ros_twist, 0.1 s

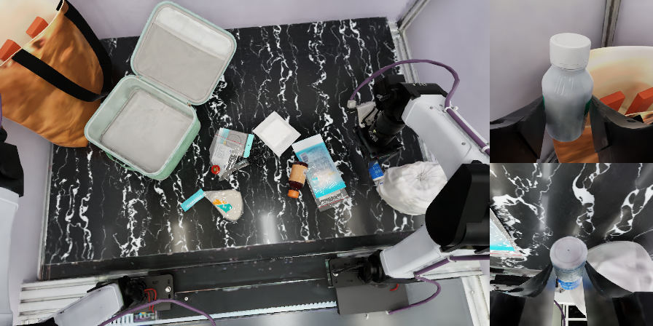R 279 -354 60, -17 -3 -98, 24 -97 -1, 28. L 453 500 372, 79 62 6, 62 -78 -5, 45. Camera 146 3 768, 22 -2 -97, -9 -100 0

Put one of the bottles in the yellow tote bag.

right_twist: {linear: {x: 0.000, y: 0.000, z: 0.000}, angular: {x: 0.00, y: 0.00, z: 0.00}}
right_gripper: {position: 0.000}
left_twist: {linear: {x: 0.055, y: 0.023, z: -0.013}, angular: {x: 0.00, y: 0.00, z: 0.00}}
left_gripper: {position: 0.000}
